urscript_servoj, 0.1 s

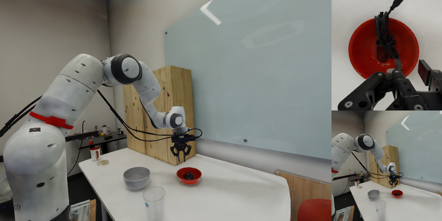R joints 15 32 6 -107 -7 140 -40, 607 230 150, 3 0 -100, -90 43 -2, 31. Camera 156 -485 511, 45 89 -5, 89 -45 -6
servoj([0.2657, 0.5530, 0.1031, -1.8614, -0.1302, 2.4376, -0.6912])
rq_move(164)

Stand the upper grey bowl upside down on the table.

servoj([0.2896, 0.3954, 0.1316, -2.0686, -0.1301, 2.4744, -0.6649])
rq_move(163)
